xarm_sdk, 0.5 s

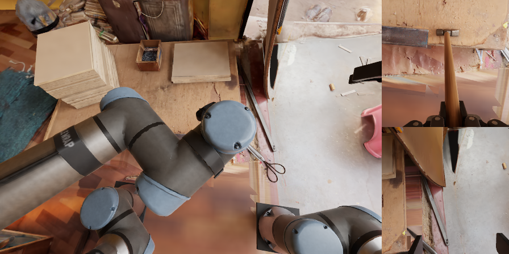R 379 -363 544, 46 -1 -89, 0 -100 1, 87. L 207 -21 364, 11 2 -99, 20 -98 0, 19. Camera 81 -2 886, 36 11 -92, 14 -99 -7
right.set_servo_cartesian([379.3, -362.9, 544.2, 179.1, -27.6, 0.2])
right.set_gripper_position(848)
left.set_servo_cartesian([207.1, -20.6, 363.7, -179.8, -6.2, 11.4])
left.set_gripper_position(180)

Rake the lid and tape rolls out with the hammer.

left.set_servo_cartesian([230.6, -17.7, 395.0, -179.9, -6.3, 11.5])
left.set_gripper_position(0)
